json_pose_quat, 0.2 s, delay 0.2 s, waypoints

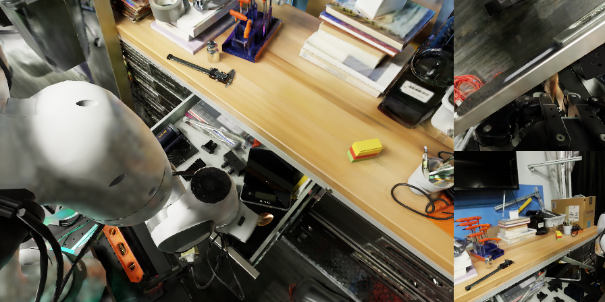R 373 -74 249, 4 -1 -100, 35 94 1, 17. Camera 287 -242 1052, 25 40 -88, 83 -55 -2
{"arm": {"position": [0.373, -0.074, 0.249], "rotation": [0.020, 0.179, 0.984, -0.001], "gripper": 0.017}}

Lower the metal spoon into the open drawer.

{"arm": {"position": [0.389, -0.074, 0.238], "rotation": [0.026, 0.181, 0.983, -0.003], "gripper": 0.000}}
